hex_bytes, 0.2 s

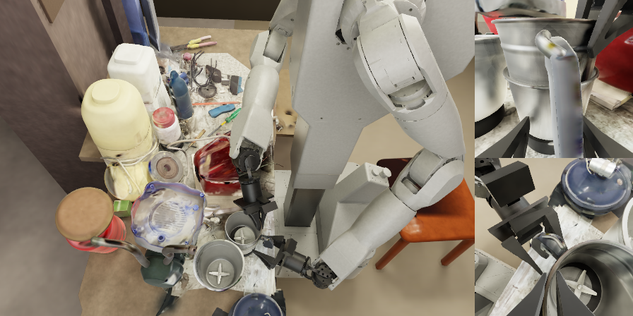R 63 1020 422, 21 74 -64, -89 -12 -44, 10. L 65 1097 392, -90 -3 44, 44 0 90, 49. Camera 1152, 0 84 54, 100 0 0

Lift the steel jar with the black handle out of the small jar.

81380F7EC800800800FFF7FA8017FE80080080076F
